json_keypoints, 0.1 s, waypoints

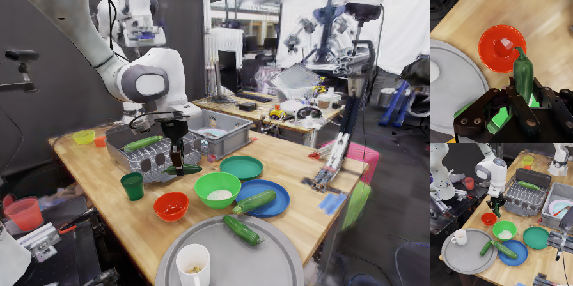R 462 15 149, -4 -7 -100, 50 86 -8, 31. Camera 238 -521 502, 50 75 -43, 81 -58 -5
{"arm": {"points": [467.0, 23.5, 269.0, 449.4, -6.5, 151.4, 474.9, 37.2, 147.4]}}

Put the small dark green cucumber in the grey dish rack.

{"arm": {"points": [454.1, 171.9, 301.1, 448.6, 146.7, 183.5, 452.3, 166.2, 180.9]}}
